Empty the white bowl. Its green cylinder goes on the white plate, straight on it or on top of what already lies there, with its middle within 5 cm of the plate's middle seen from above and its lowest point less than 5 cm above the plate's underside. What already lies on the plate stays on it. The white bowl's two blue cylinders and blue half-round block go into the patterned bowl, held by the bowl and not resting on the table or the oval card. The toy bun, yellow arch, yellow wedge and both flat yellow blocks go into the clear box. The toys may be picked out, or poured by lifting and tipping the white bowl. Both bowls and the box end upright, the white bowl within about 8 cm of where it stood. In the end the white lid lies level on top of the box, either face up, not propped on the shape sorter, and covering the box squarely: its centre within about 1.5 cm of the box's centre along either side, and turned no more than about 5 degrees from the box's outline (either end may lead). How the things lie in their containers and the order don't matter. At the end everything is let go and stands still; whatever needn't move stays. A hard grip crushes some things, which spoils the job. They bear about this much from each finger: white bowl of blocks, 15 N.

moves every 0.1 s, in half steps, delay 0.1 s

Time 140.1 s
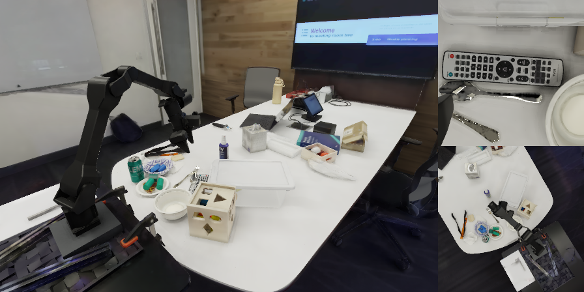C526 R467603452533594497496499400086

hold
hold
hold
hold
hold
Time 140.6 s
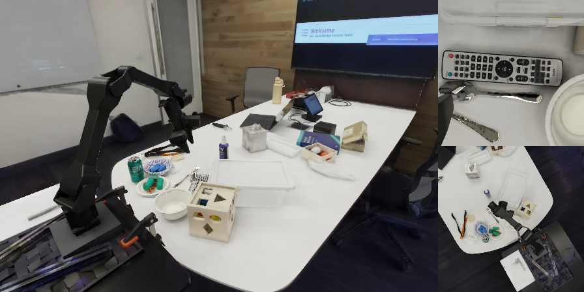C526 R467603452533594497496499400086

hold
hold
hold
hold
hold
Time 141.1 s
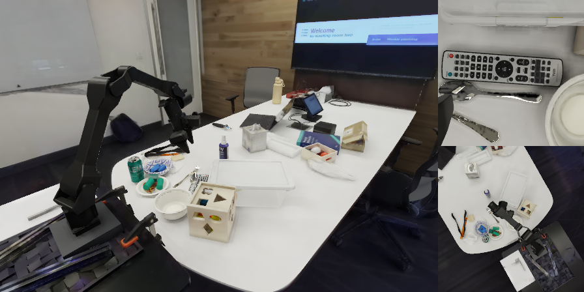C526 R467603452533594497496499400086

done
